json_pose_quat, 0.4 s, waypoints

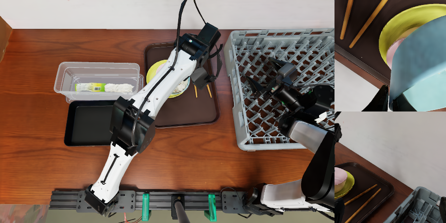R 413 -265 215, 79 61 -3, 60 -76 24, 90. L 470 -23 140, 43 7 -90, -67 69 -27, 5. Camera 64 36 792, 33 1 -94, 1 -100 0
{"right": {"position": [0.413, -0.265, 0.215], "rotation": [0.145, -0.646, -0.312, -0.682], "gripper": 0.090}, "left": {"position": [0.470, -0.023, 0.140], "rotation": [0.218, -0.391, 0.892, -0.058], "gripper": 0.005}}

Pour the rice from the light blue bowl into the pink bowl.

{"left": {"position": [0.511, -0.039, 0.181], "rotation": [0.238, -0.374, 0.879, -0.175], "gripper": 0.000}}
